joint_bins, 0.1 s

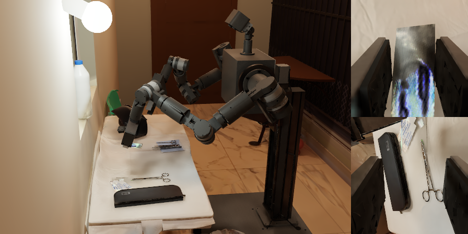R joints 155 -103 40 84 40 -77 -87, 465 46 238, 40 69 -61, -16 -60 -78, 30. L joints -145 -83 131 -73 -52 83 -30, 574 192 138, 23 -46 -85, -24 -88 41, 23. Camera 526 1775 833, -10 -93 -34, -99 10 0

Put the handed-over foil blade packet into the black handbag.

128 128 128 128 128 128 128 88 131 124 123 120 125 130 120 58
